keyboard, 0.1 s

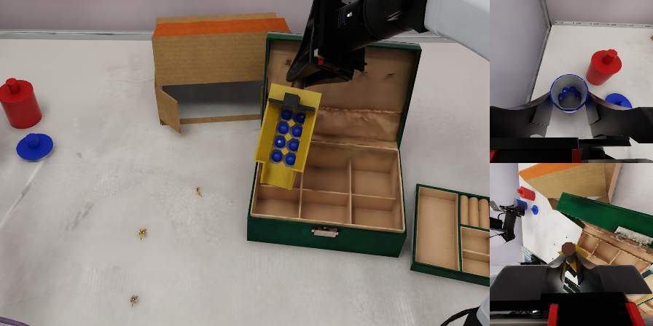R 80 485 615, -57 68 46, 82 52 25, 18. L -477 651 680, -5 28 96, 100 0 6, 60. Camera 699, 1 74 67, 100 -1 0

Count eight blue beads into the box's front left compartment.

R> x13 L> d2 f4 s1 e1 x12
